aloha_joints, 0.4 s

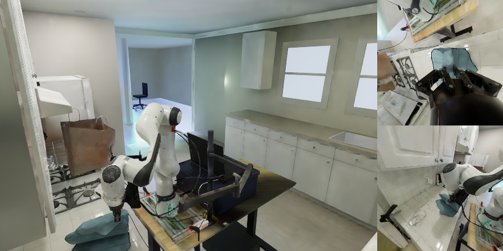R joints 4 -9 31 -132 -13 102 57, 353 168 181, -13 -44 -89, 25 85 -46, 26. Camera 604 1079 887, -57 -77 -28, -80 60 0
[0.066, -0.165, 0.541, -2.311, -0.223, 1.789, 0.987, 0.29]

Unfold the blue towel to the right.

[0.094, -0.536, 0.264, -2.519, -0.043, 1.920, 0.444, 0.00]
